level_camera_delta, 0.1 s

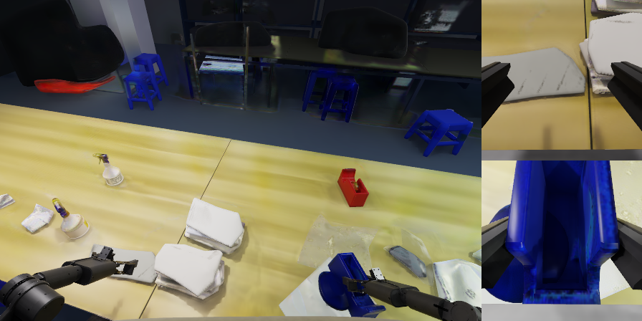R 391 841 332, -22 81 54, 97 17 15, 65. L -407 774 373, 15 81 57, 97 0 -26, 78. Base. Camera 962, -1 66 76, 100 1 0

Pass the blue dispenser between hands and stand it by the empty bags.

R410489516504464502460 L500500500 B500500500
